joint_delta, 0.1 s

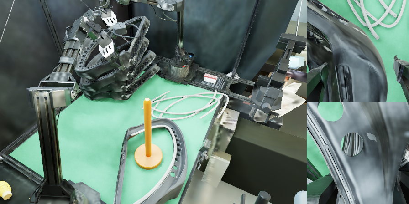R joints -49 6 -21 -12 102 -15, 312 -252 301, 18 -15 -97, 79 -57 23, 53. L joints 26 29 -45 -31 90 63, 128 -59 277, -36 -42 -83, -73 68 -3, 76. Camera -335 523 723, 34 -65 -68, -89 -47 1

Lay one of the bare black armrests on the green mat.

R498497503502497500460 L501495510500496504459
